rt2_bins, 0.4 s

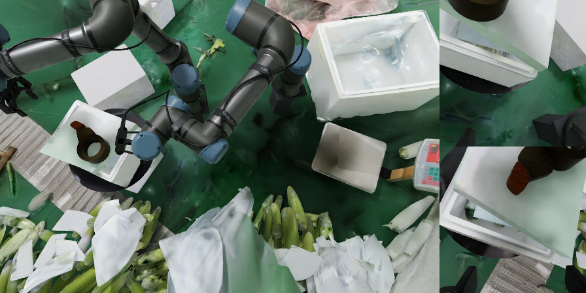R 58 -851 539, 35 22 -91, 92 -24 30, 87. L 277 -424 531, -39 -24 -89, -90 31 31, 87. Camera 620 -190 1453, -28 3 -96, 18 98 -2

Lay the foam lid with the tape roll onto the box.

1 128 128 128 128 128 128 1 128 128 128 128 128 128 1
